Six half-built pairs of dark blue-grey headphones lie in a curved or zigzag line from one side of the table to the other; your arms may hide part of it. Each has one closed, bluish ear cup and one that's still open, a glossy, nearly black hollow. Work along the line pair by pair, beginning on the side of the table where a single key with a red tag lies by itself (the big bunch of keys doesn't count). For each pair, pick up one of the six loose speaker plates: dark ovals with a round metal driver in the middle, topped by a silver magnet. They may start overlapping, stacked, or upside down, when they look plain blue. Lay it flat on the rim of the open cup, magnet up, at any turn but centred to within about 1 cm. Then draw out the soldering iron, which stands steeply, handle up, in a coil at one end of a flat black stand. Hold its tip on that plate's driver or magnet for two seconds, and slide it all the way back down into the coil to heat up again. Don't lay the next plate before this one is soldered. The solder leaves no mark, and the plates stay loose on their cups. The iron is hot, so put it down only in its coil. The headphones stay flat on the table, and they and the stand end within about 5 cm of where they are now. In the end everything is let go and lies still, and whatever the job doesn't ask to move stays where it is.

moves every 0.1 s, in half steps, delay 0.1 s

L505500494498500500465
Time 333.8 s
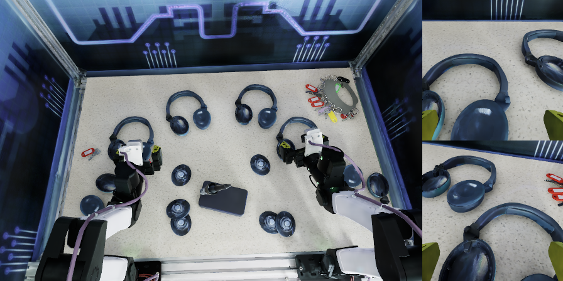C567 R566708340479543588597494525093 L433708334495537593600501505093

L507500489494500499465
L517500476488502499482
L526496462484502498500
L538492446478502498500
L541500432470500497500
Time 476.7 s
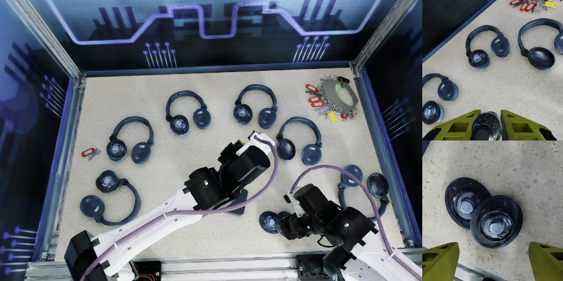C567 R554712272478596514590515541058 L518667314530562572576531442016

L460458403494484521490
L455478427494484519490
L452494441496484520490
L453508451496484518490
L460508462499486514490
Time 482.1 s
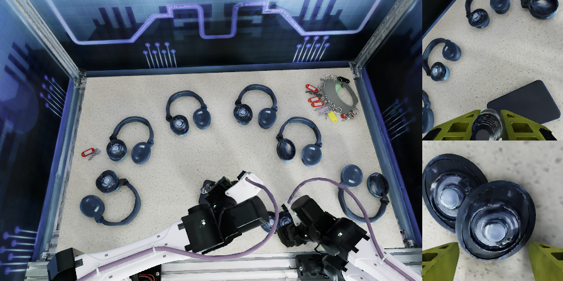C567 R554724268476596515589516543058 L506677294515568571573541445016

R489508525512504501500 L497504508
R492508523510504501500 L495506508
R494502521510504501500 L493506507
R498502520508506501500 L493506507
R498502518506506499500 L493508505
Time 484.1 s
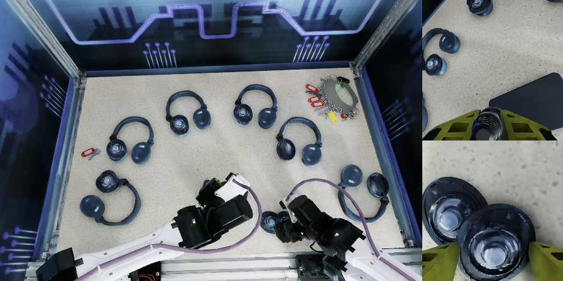C567 R553725272474594522589515543058 L500689296514568572573542447016

L502512502
L504508500
L504506500
L504506500
L504506500
L506506501
L504506500
L504506500
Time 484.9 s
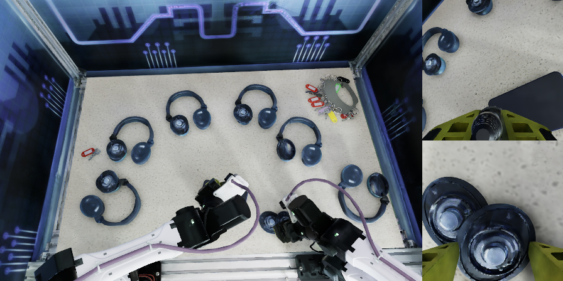C567 R553725272474594522589515543058 L499690297515567572574541446016

L504506500
L504504500
L504504498
L502504500
L502504500
L502504500
L502504500
L502504500
L502504498
L502504498
L502504500
R502500500500500500461 L502504500500500500528
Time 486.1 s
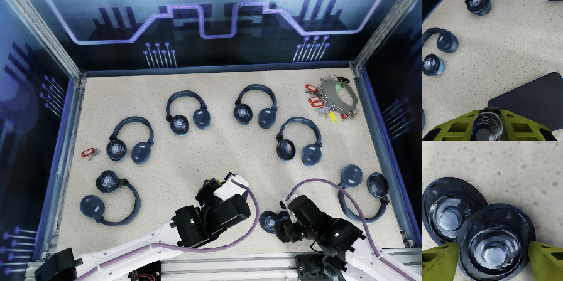C567 R553725272474594522589515543058 L500690297515568572574541446016

R502500500500500500461 L502504498500500500528
R504502498498500498472 L500504500500500502523
R504502498498500498477 L496504498
R504502498498500498477 L494504495
R504502498498500498477 L494502495
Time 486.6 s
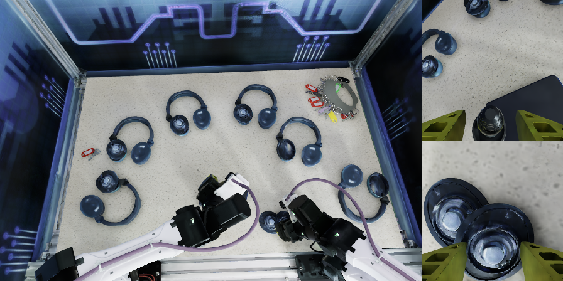C567 R552724272473594522589515543044 L501690297517567572574539446044

R502500500500500500490 L494500497
R500498502 L494502497
R498488504504500502490 L494504495495498506500
R495480506508500505490 L495508493493496507500
R493464509509500507490 L496504496493496505500
R495450514509500507490 L502494500
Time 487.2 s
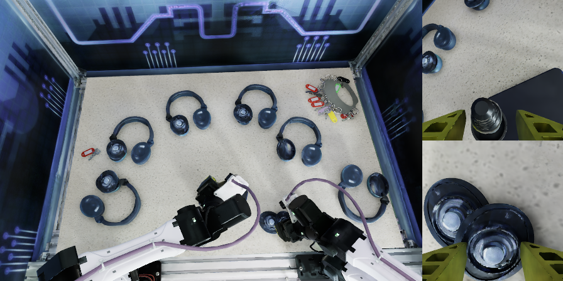C567 R552724272474594521589515543044 L499693296513570570572542445043

R492434533511502507490 L506484503
R488422553513502509490 L508482503501498494500
R492424574510504505490 L510482503501498494500
R497434584506504501490 L510482503501498494500
R494454562 L508486503501498494500
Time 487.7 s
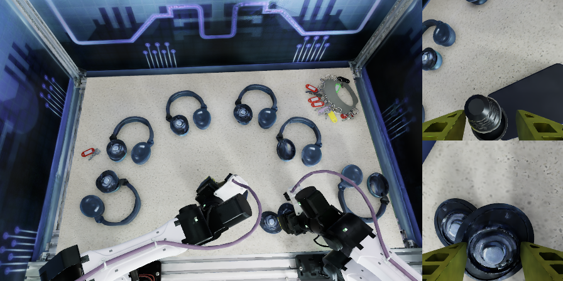C567 R554716279475593526591513539044 L499692296512571570572542445043

R493462566502498502490 L504494500
R494466576502500502490
R494462594502502502490
R493464604504502502490
R493468604506502503490
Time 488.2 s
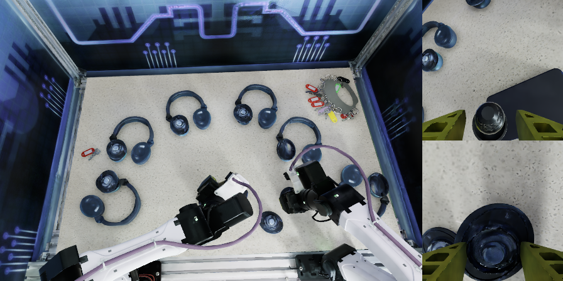C567 R556714291483597520593509535044 L499691297512570570574541446044

R495468610508504501490
R491470586508502503490
R495472588508502501490
R500472595508504499490
R505474609506508497490
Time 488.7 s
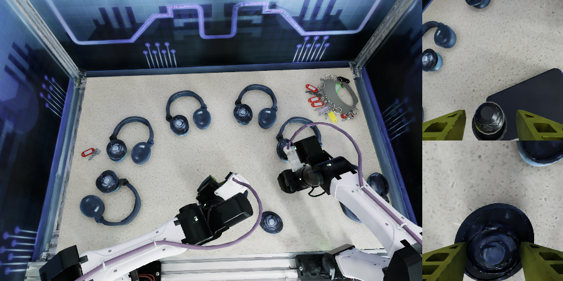C567 R556712306486597517594508532044 L499691297512570570574541446044

R505478585506506497490
R510484579505506494490
R514490582501506492490
R513492586501508492490
R516498582501508492490
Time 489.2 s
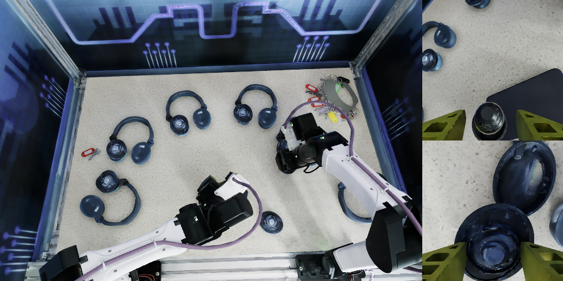C567 R557712322490598517596505528044 L499691297512570570574540446044

R515500568501506494490
R514498556501506494490
R513502548502506496490
R510504539502504496490
R509502531
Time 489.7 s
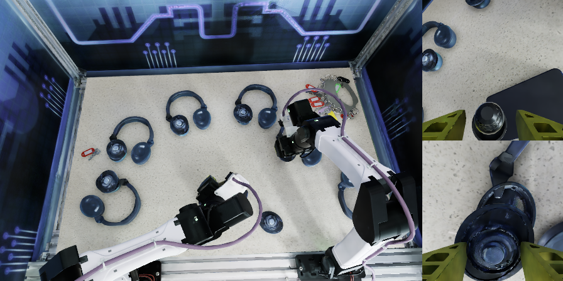C567 R558715332494599515597502525044 L499691297512570570574540446044

R507502529
R505500525506502499490
R505496525506502499490
R505494525508502501490
R503492524508502501490
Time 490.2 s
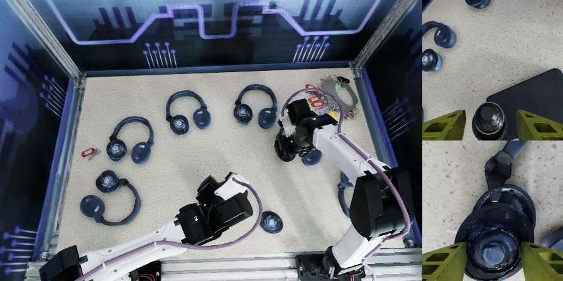C567 R559717333495599513597502525044 L499691297512570570574540446044

R503492524508502501490
R504498523506502501490
R504504523508502501490
R504506523508502501490
R502508522508502501490
R502514518506502501490
R502518516
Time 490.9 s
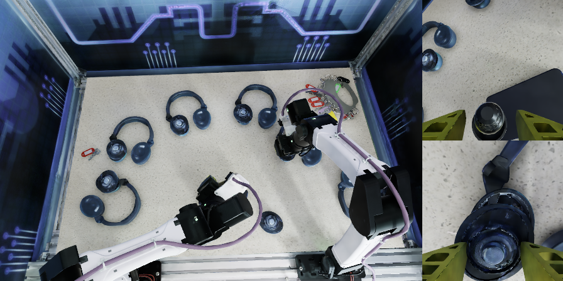C567 R559718334495599514597502524044 L499691297512570570574540446044

R503516514
R503510512
R505504513
R505504513
R503504512
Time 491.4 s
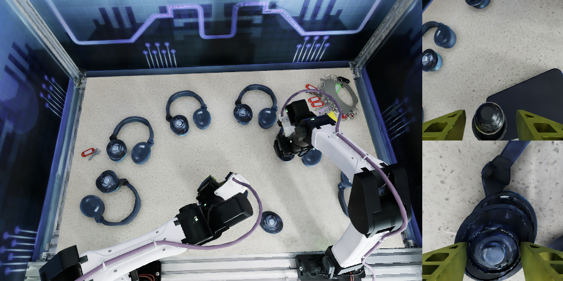C567 R559720334495599514597502524044 L499691297512570570574540446044

R503504512
R503504510
R503502506
R502502504
hold
